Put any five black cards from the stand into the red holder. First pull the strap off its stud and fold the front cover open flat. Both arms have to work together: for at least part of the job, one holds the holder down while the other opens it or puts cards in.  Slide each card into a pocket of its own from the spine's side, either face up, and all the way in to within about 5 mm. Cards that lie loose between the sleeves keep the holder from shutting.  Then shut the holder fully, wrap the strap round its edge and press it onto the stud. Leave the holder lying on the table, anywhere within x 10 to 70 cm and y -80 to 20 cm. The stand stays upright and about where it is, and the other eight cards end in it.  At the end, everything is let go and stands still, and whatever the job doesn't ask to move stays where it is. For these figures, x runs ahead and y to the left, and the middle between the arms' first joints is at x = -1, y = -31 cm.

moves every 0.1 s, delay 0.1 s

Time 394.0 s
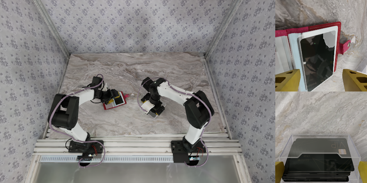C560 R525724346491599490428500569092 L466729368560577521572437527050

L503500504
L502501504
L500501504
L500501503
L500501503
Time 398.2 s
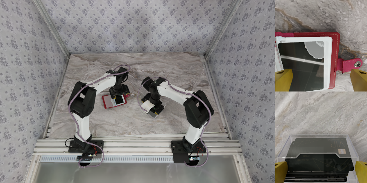C560 R524724346490599490428500569084 L474730373506600506594492534070

L485506486493498506500
L485506486493499506500
L487505487494499506500
L490504489495500505500
L493503492497500503500
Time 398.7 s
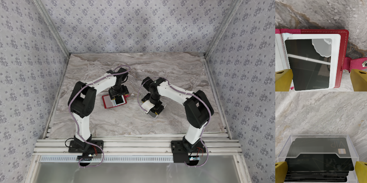C560 R525724346491599489428501569084 L472731371503600503594496535070

L496503495
L498502497
L499502498
hold
hold
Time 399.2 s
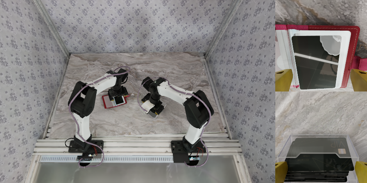C560 R525724346491599489428501569084 L471731370500600501594499535070

hold
hold
R497500503
R496500504502500502500 L501499502
R496500504502500502500 L501499502
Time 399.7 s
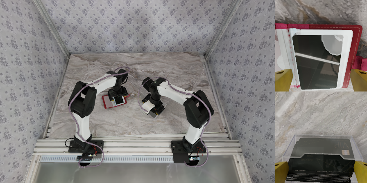C560 R526724345492599488428503569081 L471732369500600500594500535070

R496500504502500502500 L501499502
R496500504 L501499502
R496497503505501499512 L500500502
R496494503507502496512 L500502502500501499500
R496491502506503496507 L500503502
R495487500505502498500 L500504502
R495485501504502500500 L501504502
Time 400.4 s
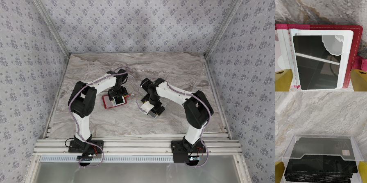C560 R525724345495599491428503570092 L470732369500600500593500535070

R497486500502502501500 L501505502
R498487499 L501506502
R500490499 L501507502
R500492501 L501507502
R501493502 L501506502
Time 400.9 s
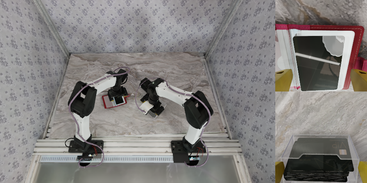C560 R524723345496600492429502570092 L470732369500600500593500536070

R501495502 L501506502
R500495501 L501505502
R500495501 L501504502
R500495501 L502502501
R500495501 L502501500
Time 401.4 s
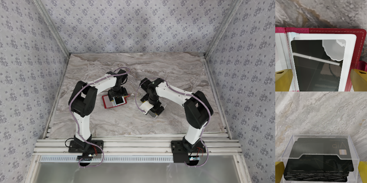C560 R524723345496600492429502570092 L470734370500600500594500535070

R500495501
R500495501
R500495501
R500495501
R500496501
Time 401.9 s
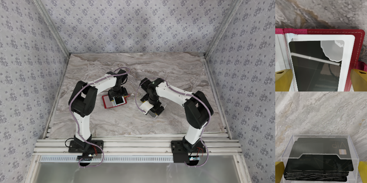C560 R524723345495600492429502570092 L470734370501600501594499535070

R500497501
hold
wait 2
R500500500 L500500500500500501495
R501501501501500500500 L501500500500500501495
R501502501 L501500501500500501495
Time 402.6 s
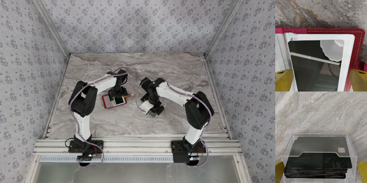C560 R524722346495600493429501571092 L471734370501600500594499535066

R501503501 L501499501501500500495
R501504501 L501498502501500500495
R501505501 L502498502501500500495
R501506501 L502498502501500500495
R500507500 L501498502501500500495
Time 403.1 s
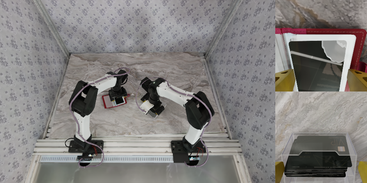C560 R525722346495600493430501571092 L471734370501600500594499535061

R500508500 L500498502501499500495
R500508500 L500498502501499500509
R500508500 L500498502
R501508500 L500498502
R501508499 L500498502
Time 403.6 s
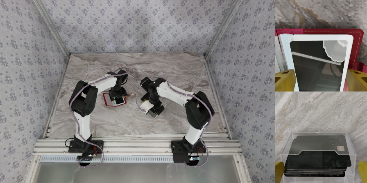C560 R525722346494600494430500571092 L471734370501600500594499535059

R501507499 L500498502
R501505500 L501498501
R500503500 L501498502
R500502500 L500498502
L500498502
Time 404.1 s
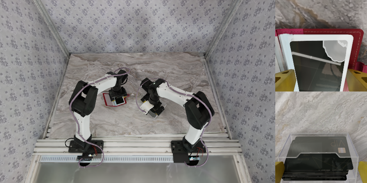C560 R525724346494600494430500571092 L471734370501600500594499535059

L500498501
L500498501
L500498502
L500498502
L500498501
R501497500 L500498501501501500514
R501493501 L499498501501501500510
R501491501
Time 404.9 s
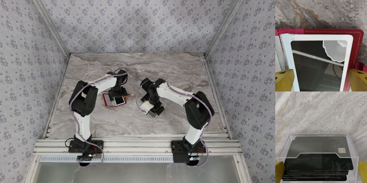C560 R525724346494600494430500571092 L470734370500600500594500535068

R501489501
R500489500
R499489501
R499490501 L500495500
R499490501 L500491500
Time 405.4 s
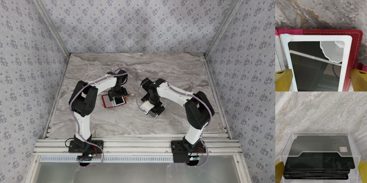C560 R525723346495600494430501571092 L470734370500600500594500535070

R498490502 L500490500
R498490502 L499487499
R499492501 L497486497
R500496500 L496485496
R501498499 L496486495
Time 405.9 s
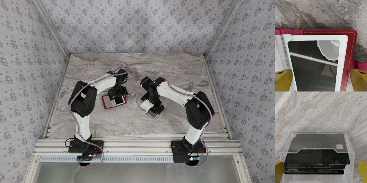C560 R525721347494600494430500571092 L471732371501600502594498535070

R500498500 L496490494
L495493493
L496495493497501501500
L496496494497501501500
L496496494
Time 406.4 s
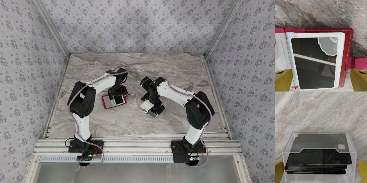C560 R525721346495600493429501571092 L471730371501600502594498535070

L496496495
L496497495
L498497497
L499497499
hold
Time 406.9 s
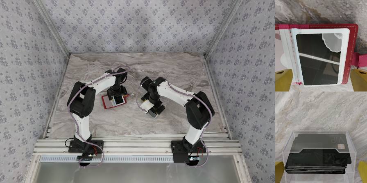C560 R525721346495600494429501571092 L470730369500600500594500534070

hold
hold
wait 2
R499501500501500500495 L498499499503500493500
R499501500501500500495 L496497499505500486500
R499501500501500500492 L494496498508500481500
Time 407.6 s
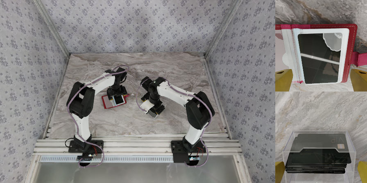C560 R525721346495600494429501571088 L468728369504600502594495535070

R499501500500500500492 L497499499509501478500
R499502500500500500492 L501502501510502476500
R499502500500500500492 L504503502510503475500
R499502500500500500492 L505501505511503474495
R500502500500501500492 L506499506512504474495
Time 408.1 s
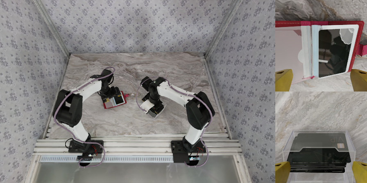C560 R525721347495600494429500571074 L462726366528595510588470537067

R499505499500501500492 L506499505512504474492
R498508498500500500492 L506499504512504476492
R499509497500500500492 L508499504511505479492
R500511496499501499492 L508497505511505480492
R501512494498501499492 L506497505511505479494
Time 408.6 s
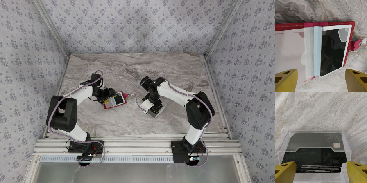C560 R524721348493600496429498571061 L460726366548586518579449534055

R501511494498501499492 L505497503510504481500
R501511493498500498492 L507498502509504486500
R501511493498500498492 L510497502507504490500
R501510493498501498492 L510497503506504493500
R502510493497501498492 L508499502505503495500
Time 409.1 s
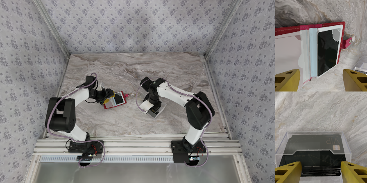C560 R524722348493600497429497571047 L459725367560577522571436530051

R503509494497501498492 L507500501504503496500
R503508494497501498492 L506501501504503496500
R503508494497501498492 L505501501503502497500
R503508495498501498492 L504501501502501498500
R502506496498500498492 L502501501
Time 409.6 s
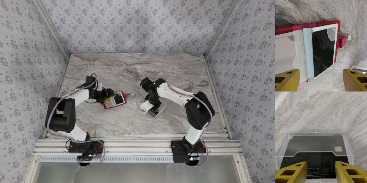C560 R524723347493600496430499571031 L461725367564574523569432526051

R501505498499500499493
R500503499
R500503499
R500503499 L500502499
R500502500
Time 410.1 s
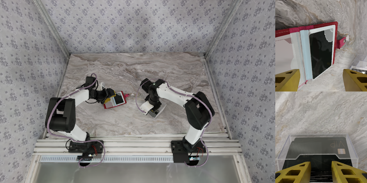C560 R524724346494600495430499571025 L461725368564573524568432525051

L500502499
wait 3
L491501496
R501500500 L484501493
R501500501 L478501490
L476499487
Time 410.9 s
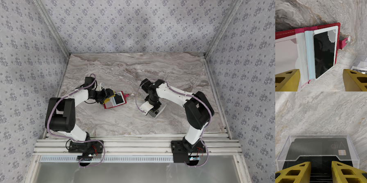C560 R524724346494600495430500571025 L459726367563573525568432527051

L478497485
R501501501 L481495485500503499500
R502501501 L486496486500504499500
R502500501 L490496487500504499500
L492496487500504499500
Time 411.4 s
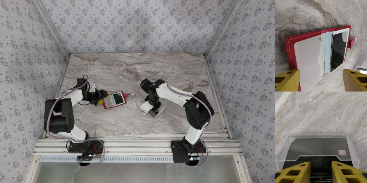C560 R524724346494600495430500571025 L450726366563573526568432527051

L493496488500503499500
R502499500 L493496489
R502499500 L493496489
R502499500 L496495490
R503498500 L498495491
